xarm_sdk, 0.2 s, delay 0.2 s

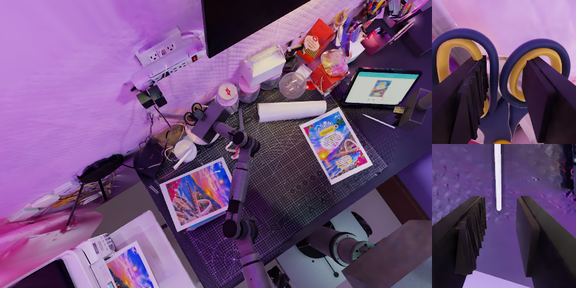R 248 -487 68, -14 -8 -99, 52 -86 0, 25. L 745 236 142, 73 20 -65, 34 -94 10, 27. Camera 423 332 1151, 16 -10 -98, -56 -83 -1
right.set_servo_cartesian([247.6, -487.3, 68.0, -180.0, 9.1, 31.0])
right.set_gripper_position(296)
left.set_servo_cartesian([744.6, 236.0, 142.0, 171.4, -48.7, 26.3])
left.set_gripper_position(323)

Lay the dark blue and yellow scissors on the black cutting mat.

right.set_servo_cartesian([247.7, -487.2, 68.1, -180.0, 9.1, 31.0])
right.set_gripper_position(286)
left.set_servo_cartesian([744.5, 236.4, 141.9, 171.4, -48.7, 26.3])
left.set_gripper_position(99)
